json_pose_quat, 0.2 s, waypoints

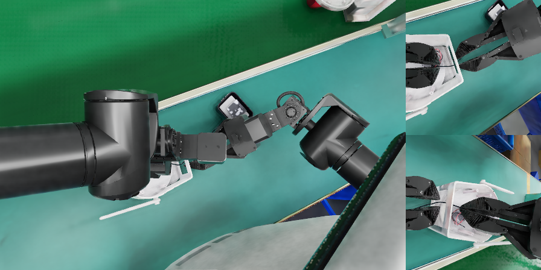R 199 -126 50, -3 77 -64, 100 4 0, 10. L 211 -75 77, -19 -36 -91, -89 45 1, 1. Camera 203 130 849, 4 -37 -93, -39 -86 32
{"right": {"position": [0.199, -0.126, 0.050], "rotation": [0.308, -0.627, -0.653, -0.294], "gripper": 0.010}, "left": {"position": [0.211, -0.075, 0.077], "rotation": [0.178, 0.514, -0.833, 0.106], "gripper": 0.001}}

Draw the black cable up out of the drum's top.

{"right": {"position": [0.193, -0.151, 0.070], "rotation": [0.306, -0.627, -0.653, -0.293], "gripper": 0.011}, "left": {"position": [0.218, -0.057, 0.095], "rotation": [0.196, 0.486, -0.844, 0.110], "gripper": 0.000}}
